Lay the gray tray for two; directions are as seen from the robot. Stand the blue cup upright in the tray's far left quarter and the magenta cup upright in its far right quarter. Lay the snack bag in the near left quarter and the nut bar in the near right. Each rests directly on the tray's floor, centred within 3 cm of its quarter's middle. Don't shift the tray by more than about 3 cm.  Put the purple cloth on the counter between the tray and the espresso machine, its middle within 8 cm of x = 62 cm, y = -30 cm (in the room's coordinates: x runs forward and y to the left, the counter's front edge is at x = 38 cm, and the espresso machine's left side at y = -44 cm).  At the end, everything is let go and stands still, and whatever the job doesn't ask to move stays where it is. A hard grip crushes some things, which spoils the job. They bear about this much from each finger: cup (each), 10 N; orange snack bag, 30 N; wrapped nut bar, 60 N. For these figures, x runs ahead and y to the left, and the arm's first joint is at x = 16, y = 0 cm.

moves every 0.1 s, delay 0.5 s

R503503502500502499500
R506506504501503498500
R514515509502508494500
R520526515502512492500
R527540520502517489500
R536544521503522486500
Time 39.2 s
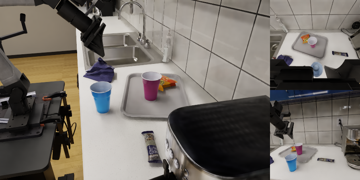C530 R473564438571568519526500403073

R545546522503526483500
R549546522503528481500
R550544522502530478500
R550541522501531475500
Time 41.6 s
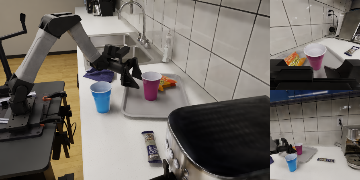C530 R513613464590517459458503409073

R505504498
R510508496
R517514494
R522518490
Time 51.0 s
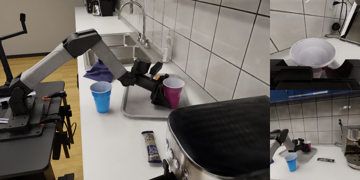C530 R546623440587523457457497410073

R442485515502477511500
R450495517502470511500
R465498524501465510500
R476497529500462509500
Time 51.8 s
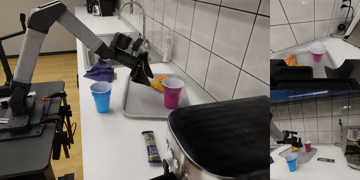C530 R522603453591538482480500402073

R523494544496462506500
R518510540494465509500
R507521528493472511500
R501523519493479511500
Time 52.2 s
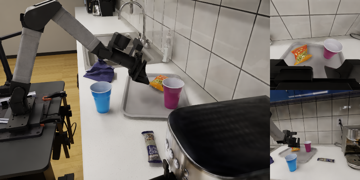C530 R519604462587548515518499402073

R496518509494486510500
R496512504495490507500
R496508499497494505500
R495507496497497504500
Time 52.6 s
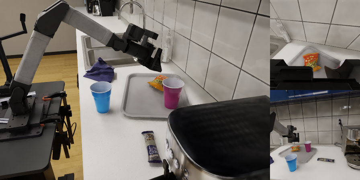C530 R531597477576548544551498414073

R496508495498499504500
R497507494498500503500
R499506494
R499504495
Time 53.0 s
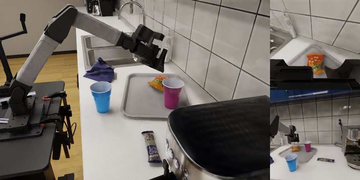C530 R532601482565554553564499423073

R500504495
R500503496
R500502498
hold
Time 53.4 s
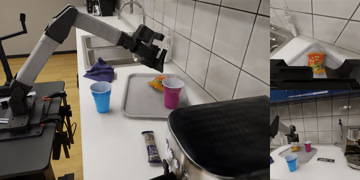C530 R531602482563556554565499424073

hold
hold
R505500506501499498500
R511500510502499497500
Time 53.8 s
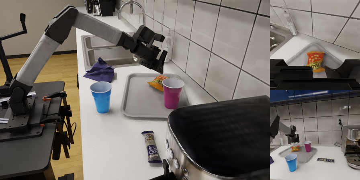C530 R531603481563557553565499424073

R525501522506500494500
R537500533509500490500
R544502541511500488500
R546503545512500487500
R536509542510500490500
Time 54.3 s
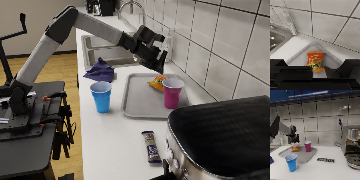C530 R532603481563557553565499424073

R526515537508500492500
R514517526506500495500
R508517517505501496500
R504510511504501497500
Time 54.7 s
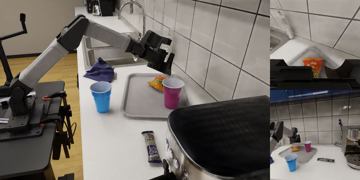C530 R544608487566551555565498424073

R503502509504501496500
R502497508504501496500
R501498508504501497500
R500500507503501498500
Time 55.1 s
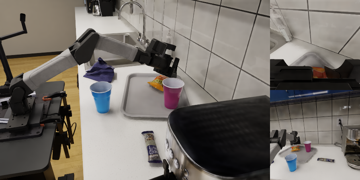C530 R551617495568545558566498425073

R498502507503501499500
R498503506
R498503506
R497503506
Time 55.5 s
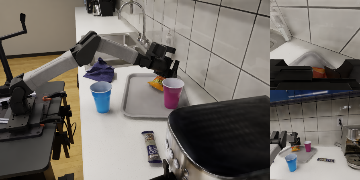C530 R552618495569543559566498425073

R498501505
R499499504
R500498502
hold
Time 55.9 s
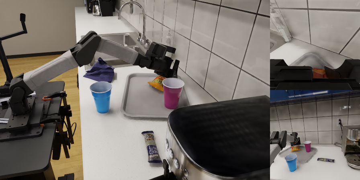C530 R552618496569542559565498424073

R501500498
R501500497
R501500498
R501500498
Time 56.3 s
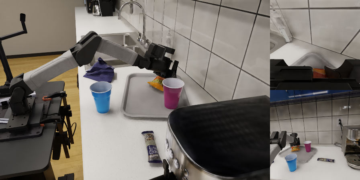C530 R552619497569540560565500424073

R501500498
R501500498
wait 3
R498500498500502500500
R496500498500504500500
R492500498500508501500
R487496499500512501500
R482495498500516502500
R478496499501517503500
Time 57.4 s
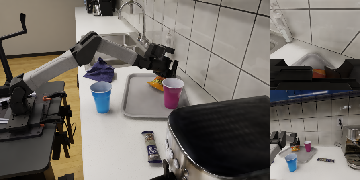C530 R552619498570540560565500424073

R477496499501518503500
R477496499501519503500
R477496498501519503500
R477496497502519503500
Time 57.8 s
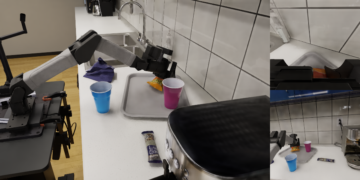C530 R551620497575539554559498419073

R476496495502520503500
R475496494502520503500
R475496494501520503500
R474496494501520503500
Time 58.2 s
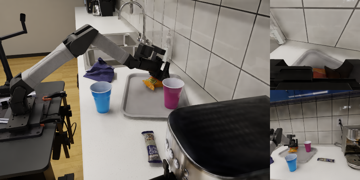C530 R545620496583539540544498410073

R474496494502519503500
R473497493502519503500
R477497493501516503500
R481497494500512503500
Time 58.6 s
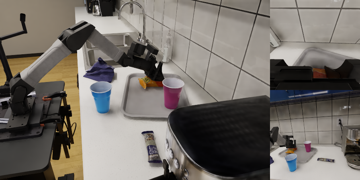C530 R540620496588539526529499404073

R485497494500508504500
R488497495500504504500
R489498496499502505500
R489498497499501505500
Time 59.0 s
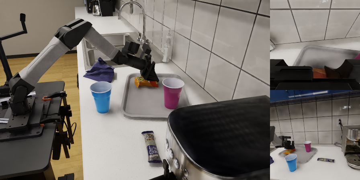C530 R533620495592538508509500400073

R489498497498500505500
R489498498498500504500
R491498499498499504500
R494498500
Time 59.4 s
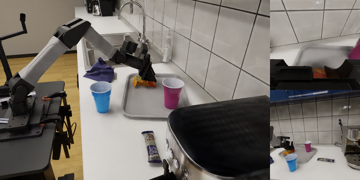C530 R531620494593537501501502400073

R498497501
R500497501
R501497502
R502496502
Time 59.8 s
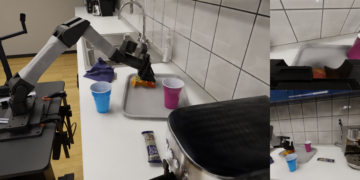C530 R530620493592539500500501400073

R502496502
R502496502
R502496502
R501496502
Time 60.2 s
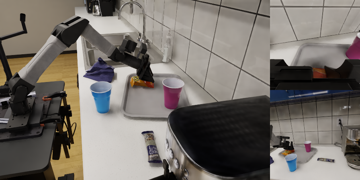C530 R528620493591542499500499400073

R501497502
R501497501
R504491501
R506484501
R506470501
R505455501
R496442498502501497500
R488435495503502495500
R471445484503503495500
R456466474501504497500
R444483463499507498500
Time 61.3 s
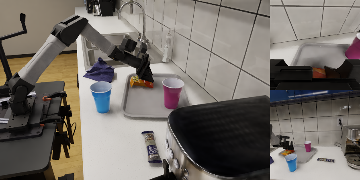C530 R527619493590544499500498400073

R442487459500509496500
R443481457502510493500
R446470459504511490500
R448464460505512488500
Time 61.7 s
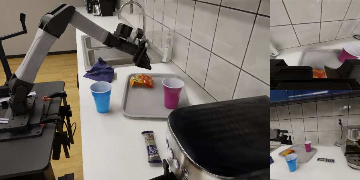C530 R521599490591541501501501400073

R448466459505512488500
R445476456504514489500
R442486452502516491500
R441496450500517493500
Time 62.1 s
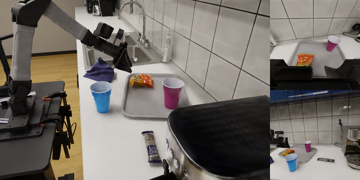C530 R497598476590544496498495400073

R441502447498519494500
R452507451497519494500
R462510456496518495500
R476521461494518495500
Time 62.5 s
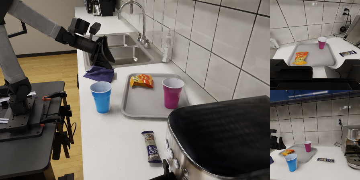C530 R477587463593535492491501400073

R485529465494518494500
R497539472494518493500
R507546479495517492500
R512542487497513492500
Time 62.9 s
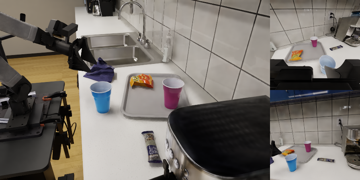C530 R458586452594529483481505402073

R516534495503510490500
R518522501507508489500
R518518505508506489500
R516514505506505490500
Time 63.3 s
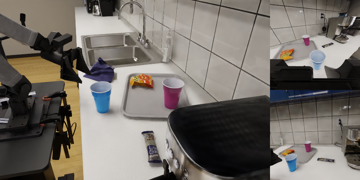C530 R453597443591526468467499406073

R514512504504504492500
R513506503503503493500
R511503501503503494500
R509500500502503495500
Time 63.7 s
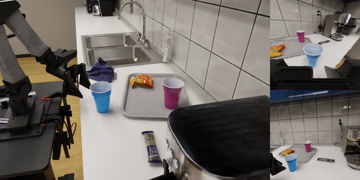C530 R454611439589523460460494408073

R507499500501503496500
R506499499500503497500
R505500498499503497500
R504501497498503498500
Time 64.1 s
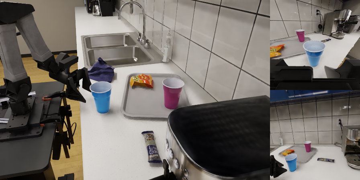C530 R456615439589521460459499409073

R504501497498503498500
R503500497498503498500
R503498499500502498500
R503497501
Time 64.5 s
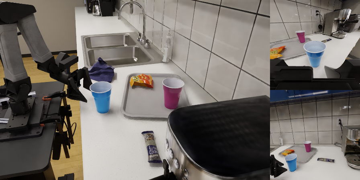C530 R457615440590520461459502409073

R503498502
R502499502
R501499502
R501499502
